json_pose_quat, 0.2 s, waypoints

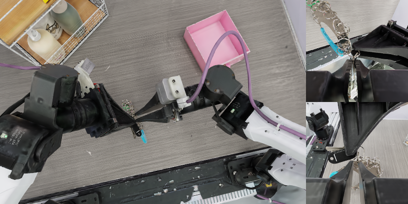R 213 23 224, -6 100 -5, 100 6 -2, 12. L 208 54 241, 14 -63 -76, 18 -74 64, 5. Camera 141 5 764, 18 -4 -98, -22 -98 0
{"right": {"position": [0.213, 0.023, 0.224], "rotation": [0.504, -0.503, -0.524, -0.468], "gripper": 0.012}, "left": {"position": [0.208, 0.054, 0.241], "rotation": [0.342, 0.933, 0.107, 0.035], "gripper": 0.005}}

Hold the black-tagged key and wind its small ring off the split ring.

{"right": {"position": [0.215, 0.023, 0.228], "rotation": [0.508, -0.498, -0.512, -0.481]}, "left": {"rotation": [0.341, 0.933, 0.108, 0.035], "gripper": 0.000}}
